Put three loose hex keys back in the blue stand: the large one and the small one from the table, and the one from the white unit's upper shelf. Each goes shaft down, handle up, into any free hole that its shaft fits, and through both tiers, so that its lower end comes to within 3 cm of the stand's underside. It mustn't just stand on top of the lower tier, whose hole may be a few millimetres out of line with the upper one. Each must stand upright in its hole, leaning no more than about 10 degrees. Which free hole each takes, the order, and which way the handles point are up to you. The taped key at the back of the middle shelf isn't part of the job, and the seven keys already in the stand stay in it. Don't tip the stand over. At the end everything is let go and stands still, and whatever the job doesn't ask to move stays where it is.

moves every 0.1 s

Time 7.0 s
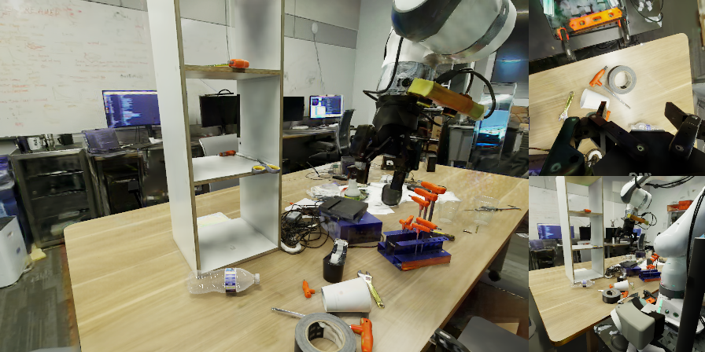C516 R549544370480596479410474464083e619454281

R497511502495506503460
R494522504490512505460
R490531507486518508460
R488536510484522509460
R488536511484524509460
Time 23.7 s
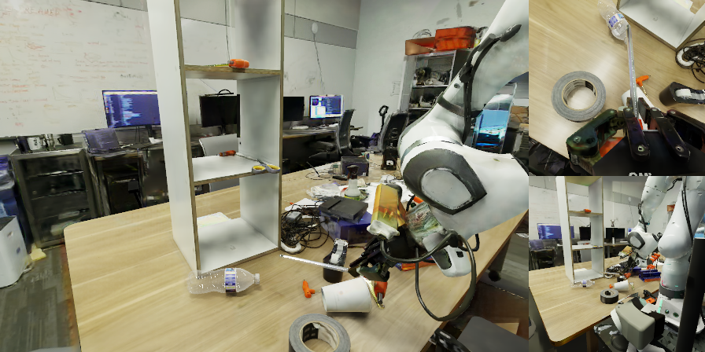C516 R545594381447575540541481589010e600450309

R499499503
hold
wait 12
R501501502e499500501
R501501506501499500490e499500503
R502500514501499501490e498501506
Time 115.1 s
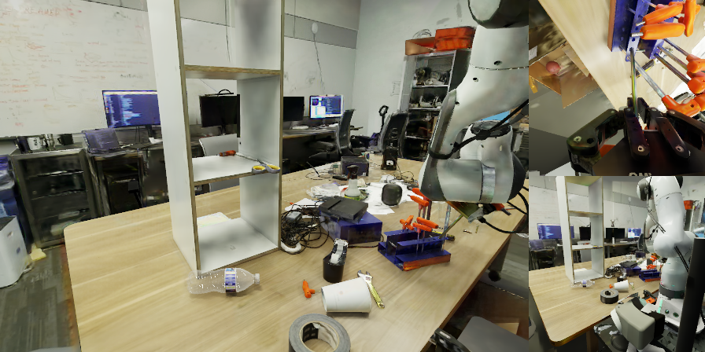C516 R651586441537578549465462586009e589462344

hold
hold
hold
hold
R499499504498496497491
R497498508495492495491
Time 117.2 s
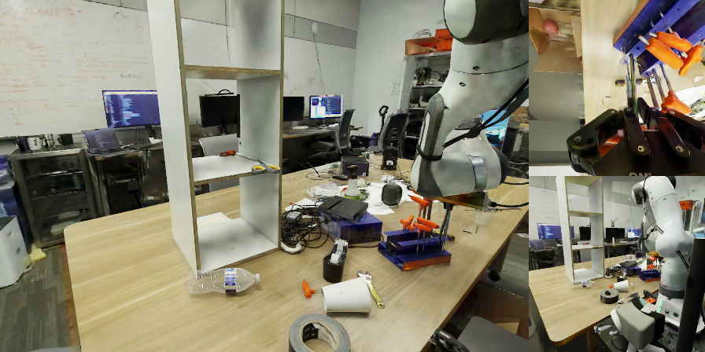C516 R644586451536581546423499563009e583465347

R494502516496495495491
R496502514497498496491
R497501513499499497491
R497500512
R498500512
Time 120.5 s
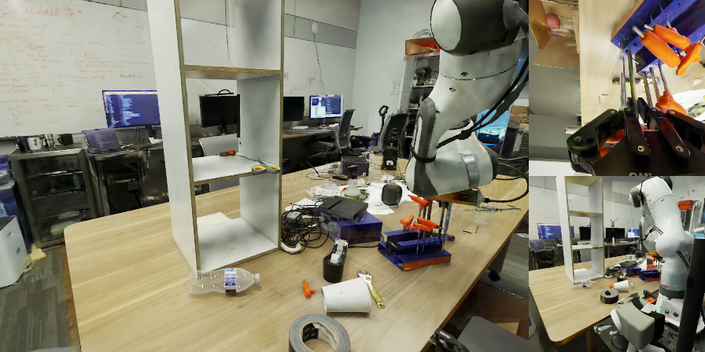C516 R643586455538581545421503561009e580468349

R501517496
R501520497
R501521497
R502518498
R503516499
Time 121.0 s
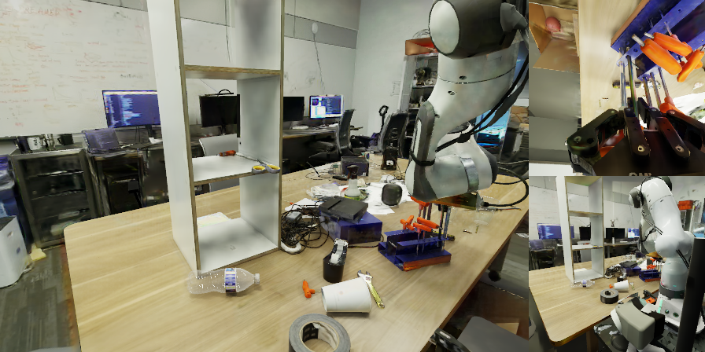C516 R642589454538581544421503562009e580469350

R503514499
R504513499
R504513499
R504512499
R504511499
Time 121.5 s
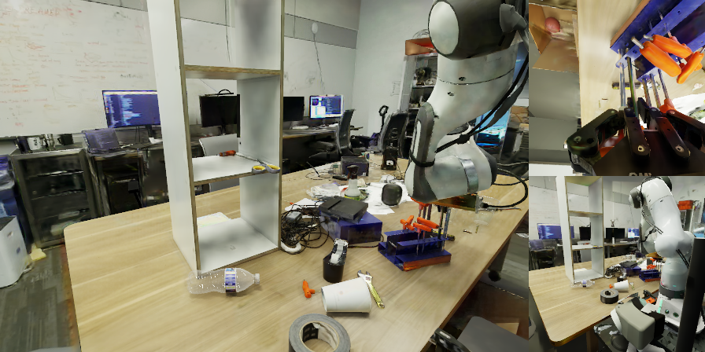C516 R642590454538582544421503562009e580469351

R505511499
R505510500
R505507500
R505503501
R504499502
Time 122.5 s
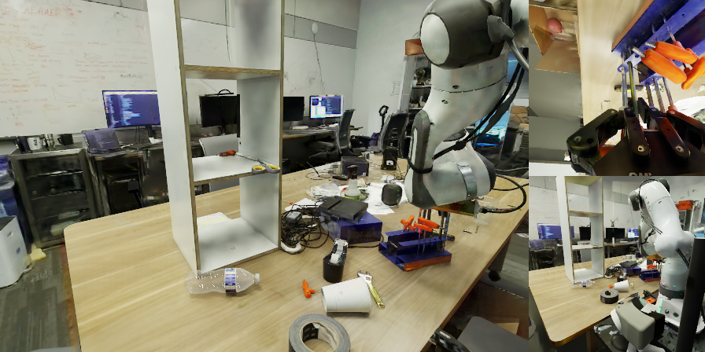C516 R643593454539581543423504563009e579472353

R500498501
hold
hold
R500498500499504499492
R500498500499509498492
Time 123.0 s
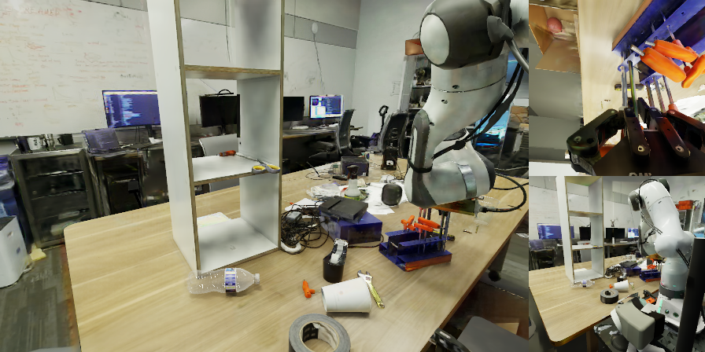C516 R644593454540581543423504564009e578472353

R500499500499514498492
R498500500500517498492
R498504499500513498492
R498506498500509498492
R499506498500506499492
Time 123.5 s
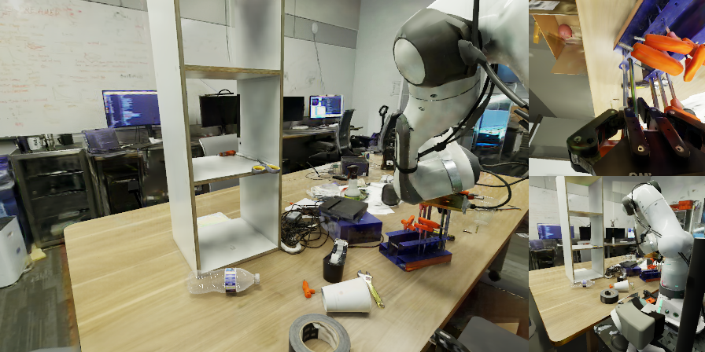C516 R644592455547580537431507572009e568476353

R499505497500505500492
R499503497500504501492
R498502496500503501492
R498502496500503501492
R498502496
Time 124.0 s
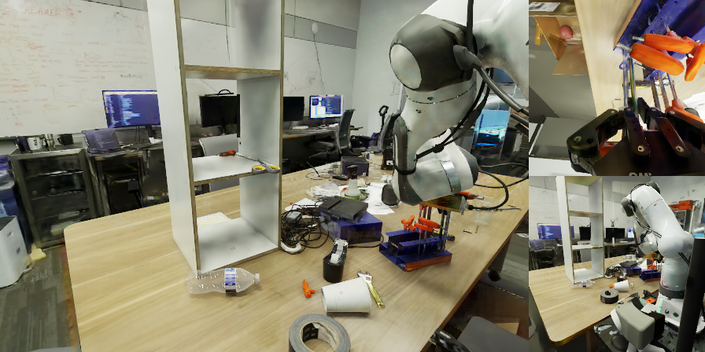C516 R644592455548580536433506574009e567477353

R498503497
R498503497
R499502498
R499501498
R499501498
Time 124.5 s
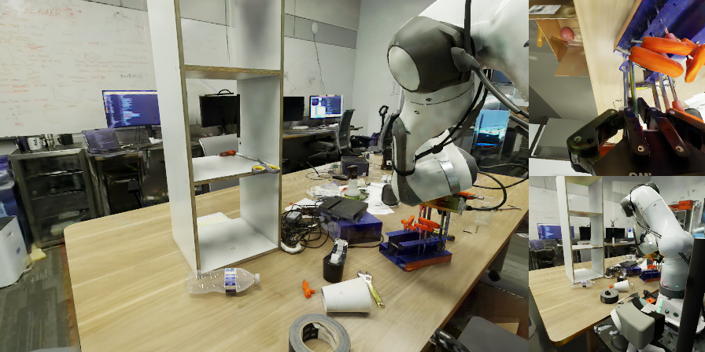C516 R644593454548580535434506575009e567478353

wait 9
R499502499
R499503499
R500504499
R500506499
R500507499
R500509499
R500510499
R500511499
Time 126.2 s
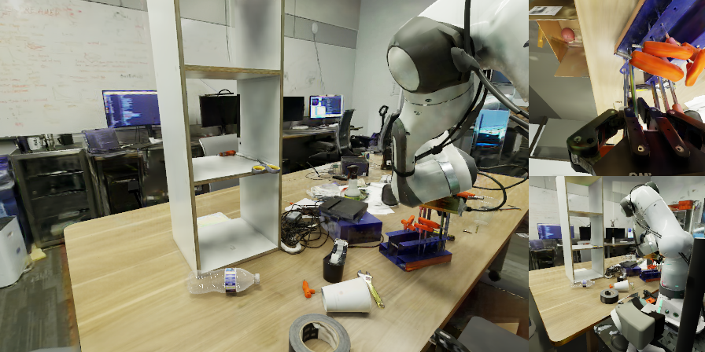C516 R643594454548581535434507575009e566478353

R501509500
R502507501
R503505502
R503504502
R503503503
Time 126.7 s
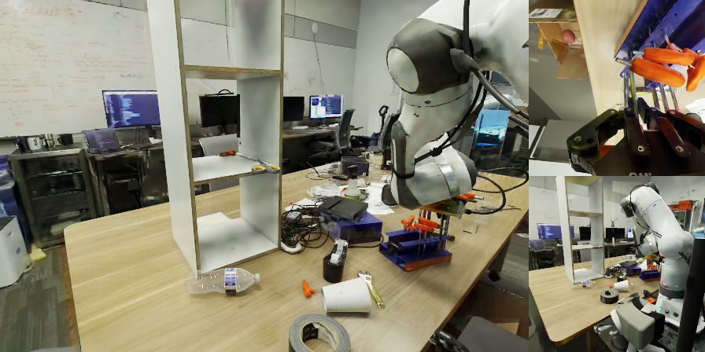C516 R643596453547581534434507575009e567478354

R503501503
R502499503
R502498503
R502497503
R502497503
R502497503
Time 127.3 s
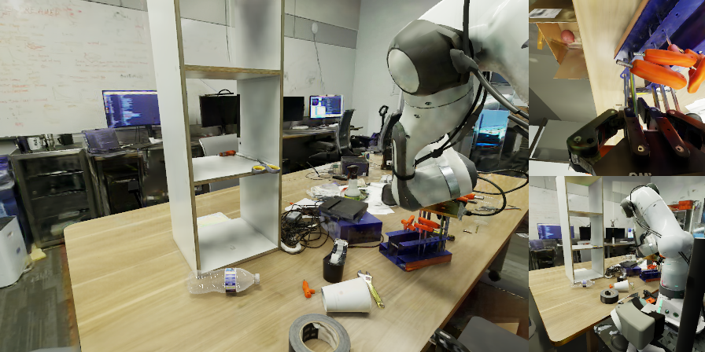C516 R643596453547581535434506575009e567479354

R501497503
R501497502
R501498502
R501498502
R500498501
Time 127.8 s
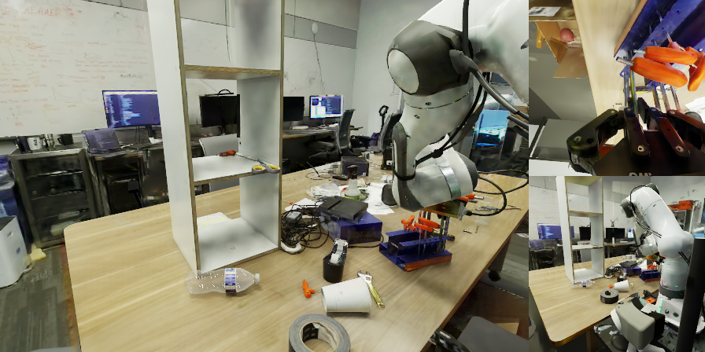C516 R644596453548580536434506575009e567479354

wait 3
R499502500
R499504500
R499506500
R499507500
R499508499
R499510499
R499509499
R499508499
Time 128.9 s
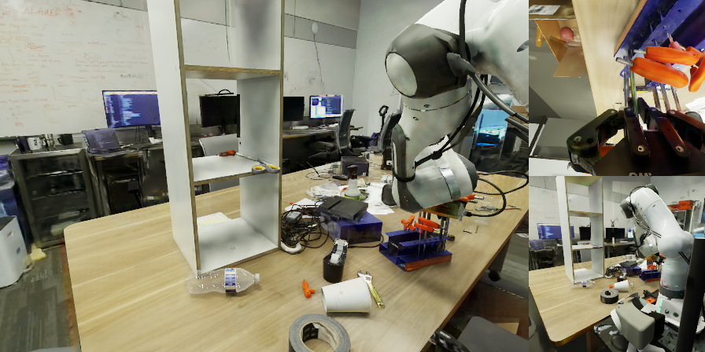C516 R644597454548580536434507575009e567480355

R499507499
R499506499
R499505499
R499504499
R499502499
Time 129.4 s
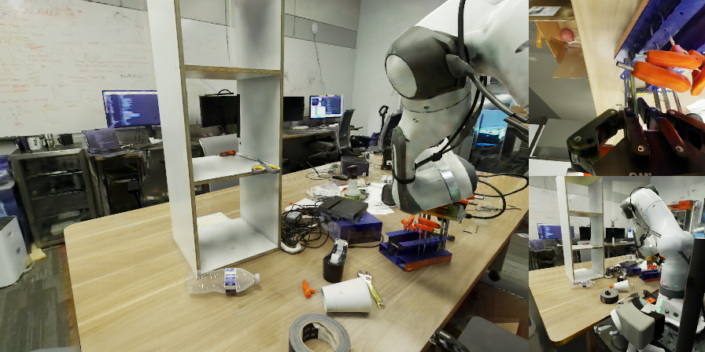C516 R644598454548580535434507575009e567480356

hold
hold
hold
hold
R499499500500500500518
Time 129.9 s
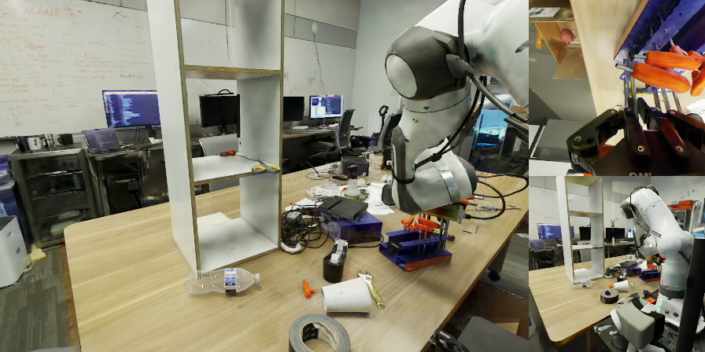C516 R644598454548580535434506575009e567480356

R499499500500500500518
R499500500500500500517
R499500499500500500509
hold
R500501498
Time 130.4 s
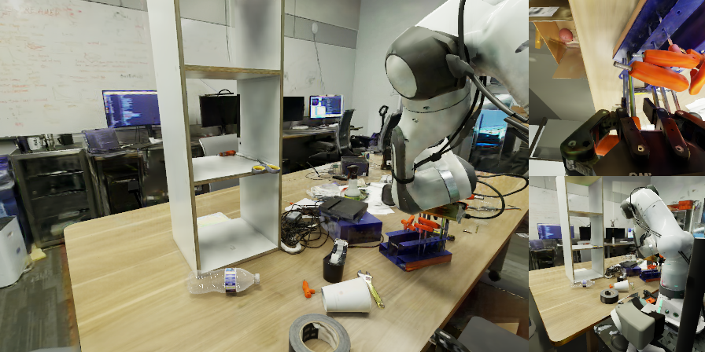C516 R644598454548580536434506575027e567480355

R500501498
R500501498
R500501498
R500501498
R500501498
R491495489
R482490481
R477479476
R474470474
R477463475
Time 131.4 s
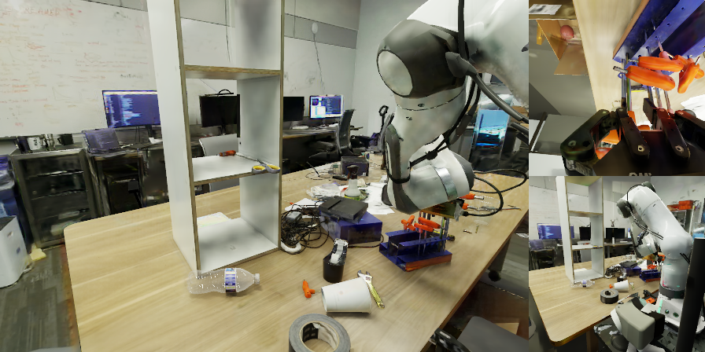C516 R638592450550578538433507574027e561478349

R481460476498502503500
R484459477498502504500
R486459478497502504500
R489473482497501504500
R492487486497500504500
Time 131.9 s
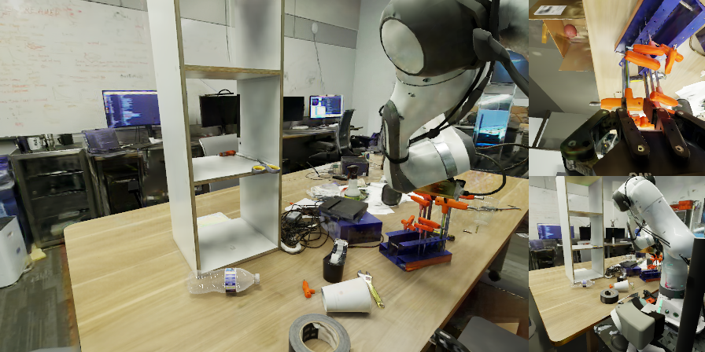C516 R633577446550578538434506575027e555472335

R496499489497500503500
R500503491496500503500
R501502494497500502500
R500501495497500502500
R499500497497499502500
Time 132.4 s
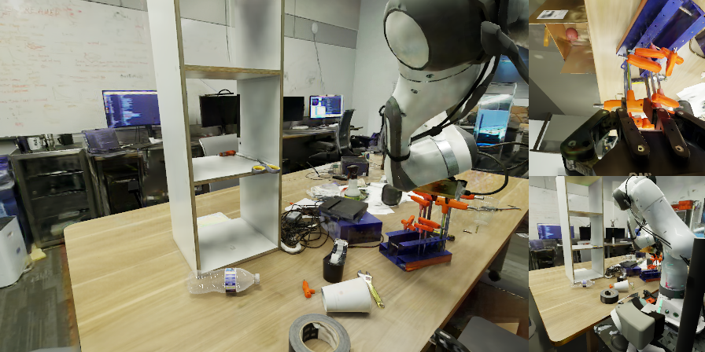C516 R633577444550579536435506576027e556471334

R498500498498499502500
R498499499
hold
hold
hold
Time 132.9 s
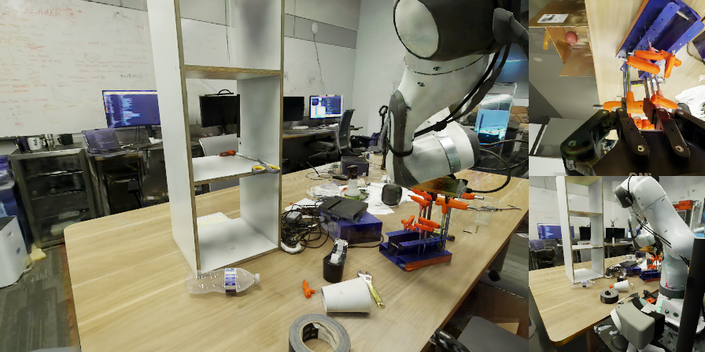C516 R632577444547581536434506575027e558469333

hold
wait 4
R498501502499499498500e497503501
R488505504495494497500e495505501
R471512508490488496500e492507502
R452520512484480494500e488511503
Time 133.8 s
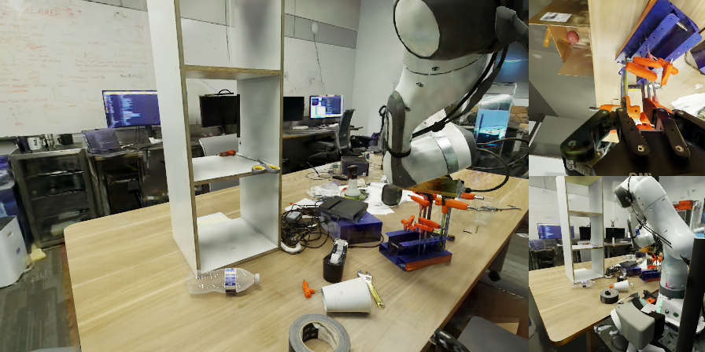C516 R628579443546582534429512569027e558469333

R433526515478473491500e485514505
R419532515473466488500e481518506
R408537511469461486500e478522508
R401541504465456484500e475525509
R398544496463452483500e474528510
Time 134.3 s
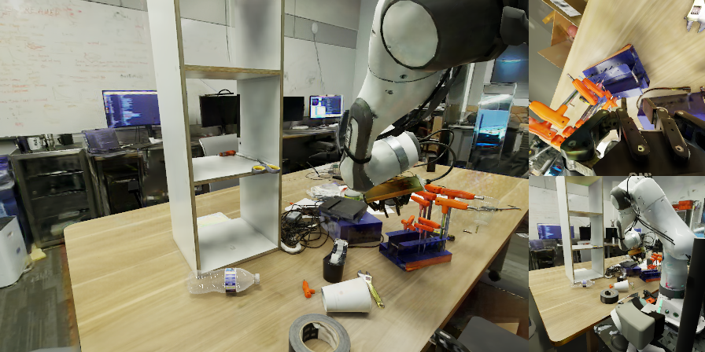C516 R593592445542588522410539519027e553473332

R397544487461449482500e474530510
R398544478460448482500e475531511
R400541470459448482500e476532511
R404538464460449482500e477532511
R411533460461451483500e478532511
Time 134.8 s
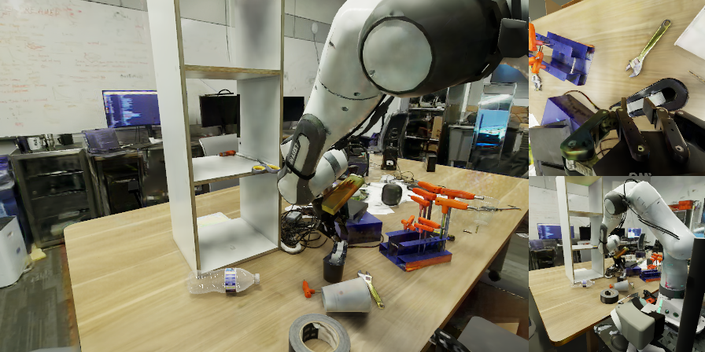C516 R552605433549587507434543438027e545480333

R418528458463453484500e480531510
R427523458465457486500e482530510
R437519460468462488500e484528509
R447515464472467489500e486526509
R457512470476473491500e488524509
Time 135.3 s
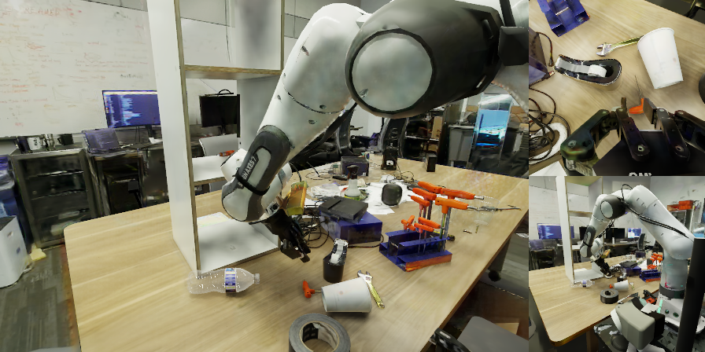C516 R525609416560580501483514403027e540486332

R467511477481480493500e490521510
R478511486486487495500e493518510
R489511495492493497500e495515510
R496512500495497498500
R499512502497500499500
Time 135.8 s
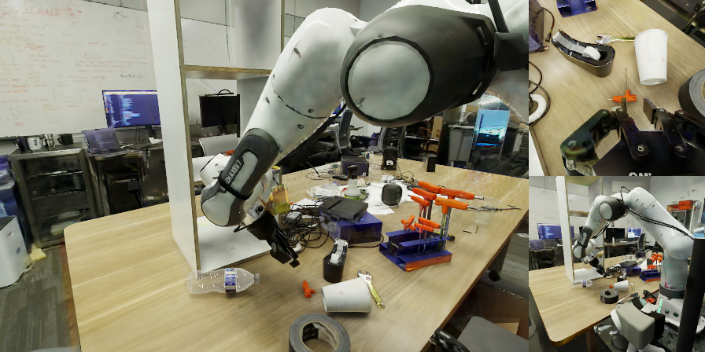C516 R518609411563578501499502400027e538489333

R499512501
R498512500
R497512499
R497511499
R498508500
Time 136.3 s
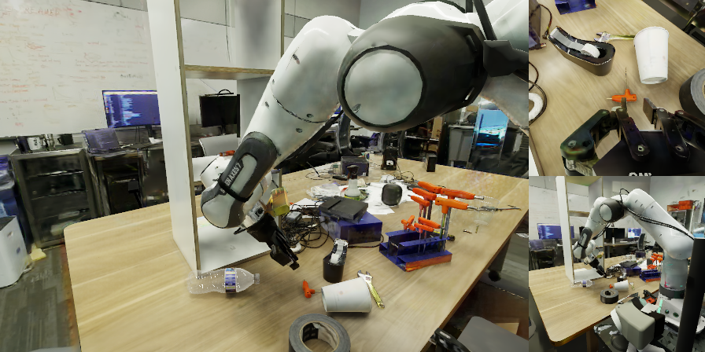C516 R518611411563577499498500400027e538491334

R499504500
hold
R499498499
R499497499
R500498498
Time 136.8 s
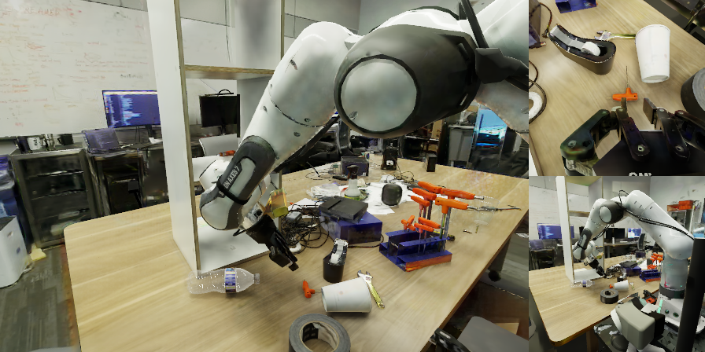C516 R518612412564577499499500400027e537492335

R501499498
R501499498
R501499498
R501499498
R501499498
R501499498
R501499498
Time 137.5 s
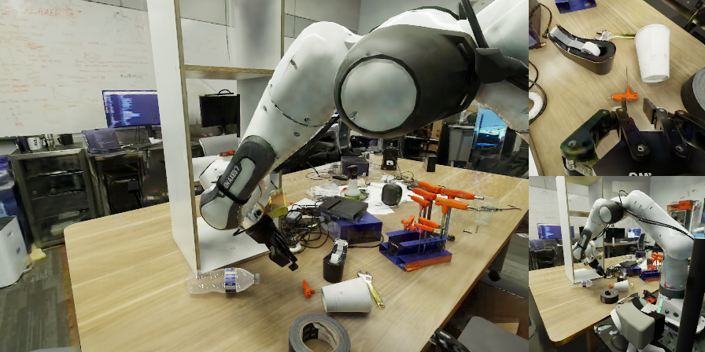C516 R518612412564577499498500400027e537492335

R501499498
R501499498
R501499498
R501499498
hold
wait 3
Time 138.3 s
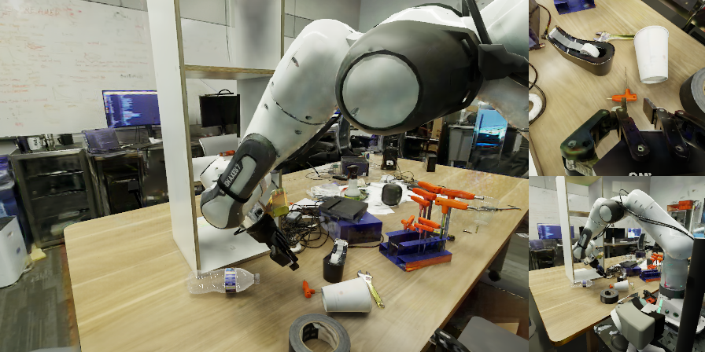C516 R518611411564577498498500400027e538491335

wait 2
R508513502500498500500
R518524504
R522530506500496500500
R526536508501496500500
R526536510501495500500
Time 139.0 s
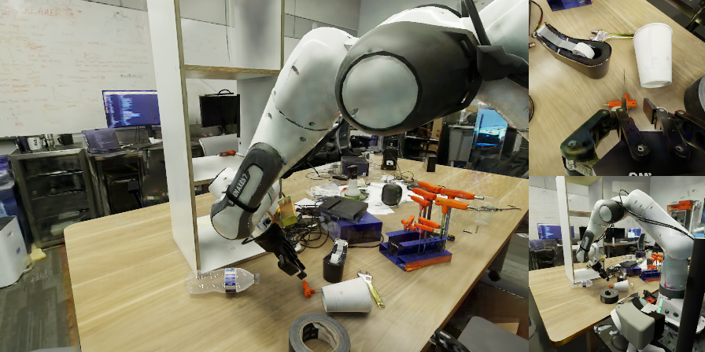C516 R524619410564577498498499400027e538492335

R525535511501494500500
R520527512501494500500
R516523512501494500500
R512520513501494499500
R509515513501494499500
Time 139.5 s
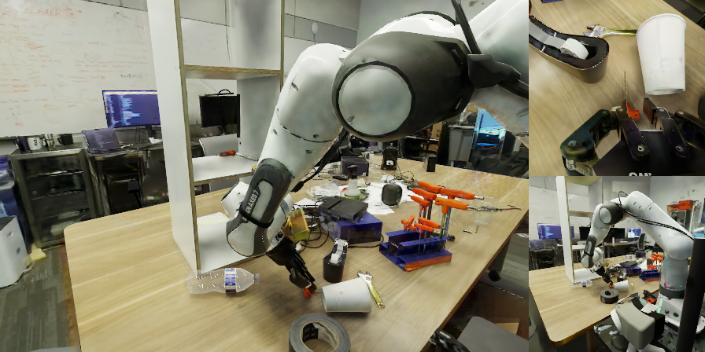C516 R531627409563578499499499400027e537493336

R507515513501495499500
R506515513501495499500
R505515513501495499500
R504514512501495500500
R502514512501495500500
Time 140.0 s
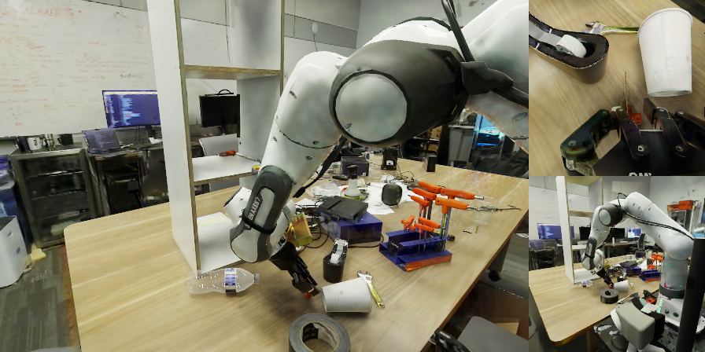C516 R532630409563577499500500400027e537495337

R501512511501496500500
R500511511501496499500
R499510510501496499500
R498510510501496500500
R498510510501496500500
R498511510501496500500
R498512510501496500500
R498512510501496500500
R498512510501496500500
R498512510501496500500
R498512510501496500500
R498512510500496500500
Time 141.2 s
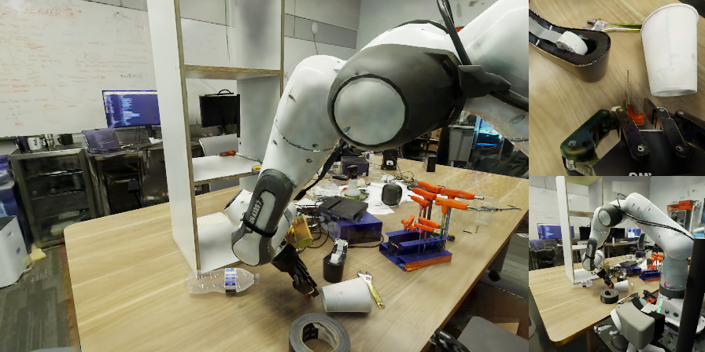C516 R532632410563578501501500400027e536496337

R499510508
R499504507
R500503505
R500503505
R500503504
R500503504
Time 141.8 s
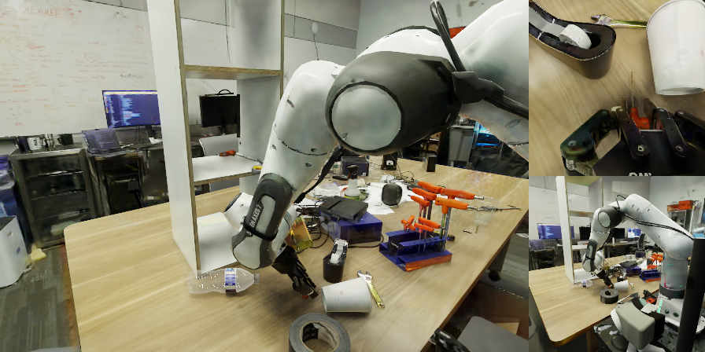C516 R532633411563578502504500400027e536497337

R500503503
R500503503
R501503502
R501503502
R501503501
R501503501
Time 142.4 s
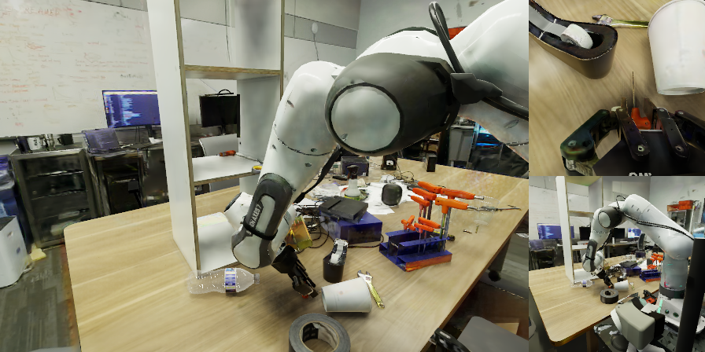C516 R532633411563578502504500400027e536497338

R501503501500500499474
R501503501500500499474
R501503501500500499477
R501503501501500500485
R501503501501500500489
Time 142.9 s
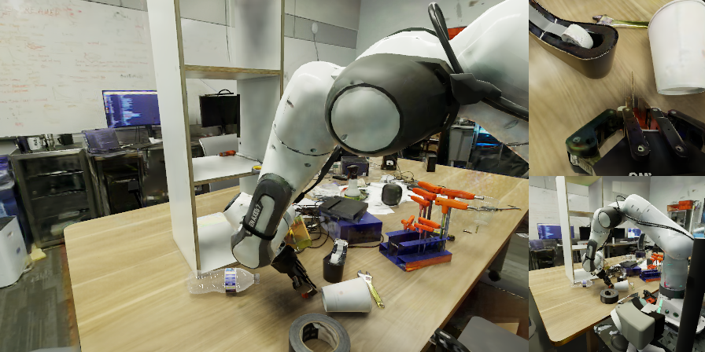C516 R532633411563577502504500400012e536497338

R501503501501501500489
R501503501501501500489
R501504501
R501503501
R501503501
R501503501
R501503501
R501503501
R501503501
R501504501
R501504501
R501503501
R501503501
R501503501
R501481501
R501458501
R501436501
R502416498
R503425492
R505444486
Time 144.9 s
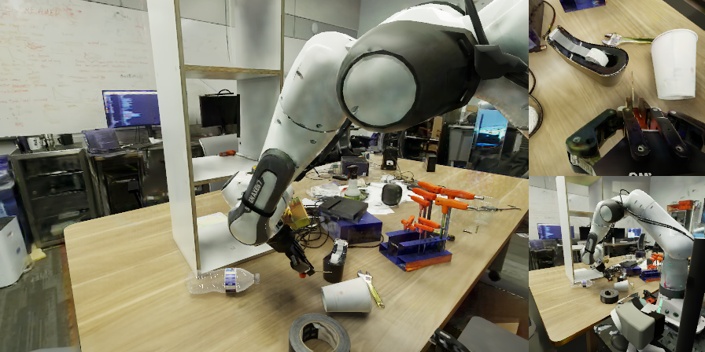C516 R530619416563578504504503400012e539490336

R508465483
R511479483497500498490
R509486486
R506489491
R503492496
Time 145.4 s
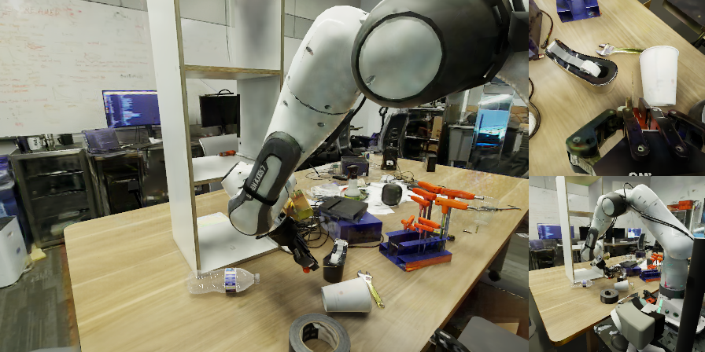C516 R532613411564577502504500400012e541485333

R501494500
R500497502
R499500502
R498502502
R498502501
R498502501
R498502501
R498502501
R498502501
R498502501
R499502501
R499502502
R499502502
R499502502
R499502502
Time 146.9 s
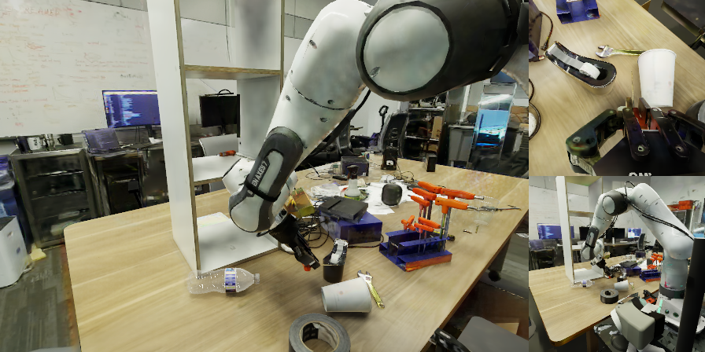C516 R532611411564577502504500400012e542483332

R499501502
R499501502
hold
hold
hold
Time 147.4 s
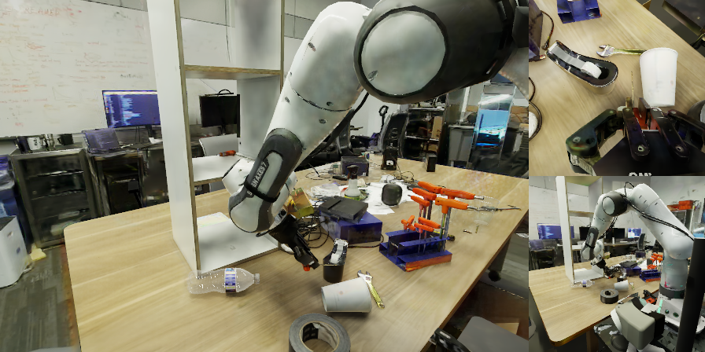C516 R532612412563577502504500400012e542483333

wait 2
R505491500506505504490
R509483501512509508490
R513475502517512512490
R516469499519514515490
R519466494520514517490
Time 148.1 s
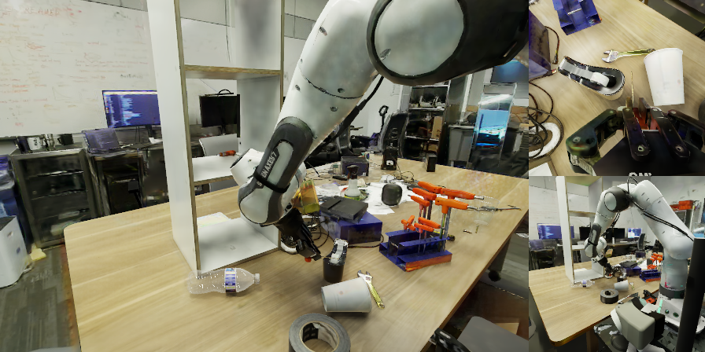C516 R534606416558581508492515401012e546478330

R519466490520515518490
R521468488519515519490
R521471487518516519490
R522473487517516519490
R523475488517517519490
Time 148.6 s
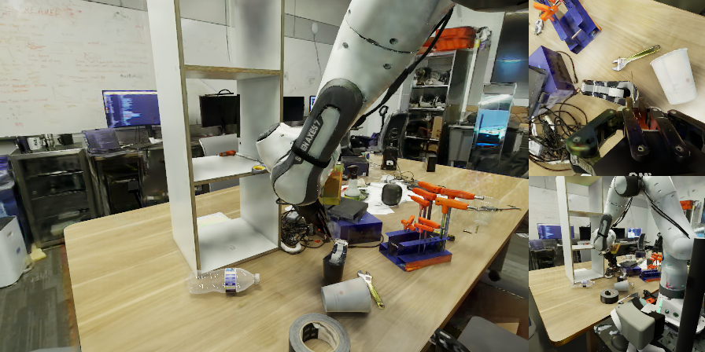C516 R541594418547586519470537412012e558465324

R524478489516517520490
R524481489516517520490
R525483489515517521490
R525485489514517521490
R524488489513518521490
